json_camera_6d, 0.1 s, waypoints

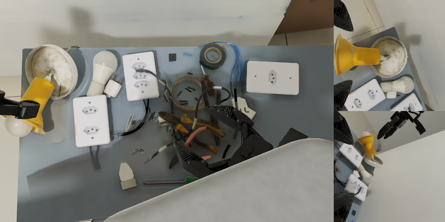R 38 22 736, -77 -49 40, 64 -64 43, 92. L -311 -32 807, 14 -9 99, 92 38 -10, 92. Camera 908, 0 -26 -96
{"right": {"position": [0.038, 0.022, 0.736], "rotation": [-0.043, -0.589, -0.807, 0.636, -0.639, 0.432], "gripper": 0.092}, "left": {"position": [-0.311, -0.032, 0.807], "rotation": [0.363, -0.922, -0.136, 0.921, 0.377, -0.099], "gripper": 0.092}}

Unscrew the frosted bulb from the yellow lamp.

{"right": {"position": [0.038, 0.021, 0.735], "rotation": [-0.047, -0.588, -0.808, 0.639, -0.639, 0.428], "gripper": 0.092}, "left": {"position": [-0.310, -0.033, 0.817], "rotation": [0.360, -0.924, -0.131, 0.923, 0.373, -0.098], "gripper": 0.080}}
